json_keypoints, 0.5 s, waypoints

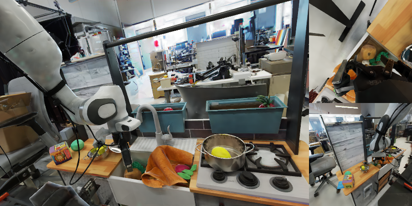R 594 -22 110, -13 -3 -99, 75 65 -12, 89. Camera 188 -407 537, 85 42 -31, 38 -90 -20
{"arm": {"points": [609.9, -17.8, 229.3, 553.8, -57.6, 116.8, 635.1, 13.6, 103.8]}}

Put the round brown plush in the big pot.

{"arm": {"points": [612.8, -21.0, 185.8, 559.9, -61.4, 72.1, 640.3, 11.3, 61.0]}}
